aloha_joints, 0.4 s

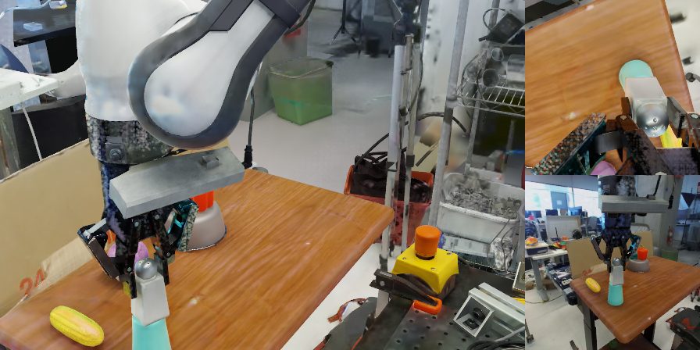R joints 10 17 12 -125 -6 141 44, 516 217 117, 0 0 -100, 30 95 0, 38. Camera 50 649 559, 51 -74 -44, -82 -57 0
[0.182, 0.293, 0.216, -2.180, -0.103, 2.460, 0.775, 0.43]

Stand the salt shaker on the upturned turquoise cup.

[0.181, 0.243, 0.224, -2.168, -0.094, 2.405, 0.773, 0.58]
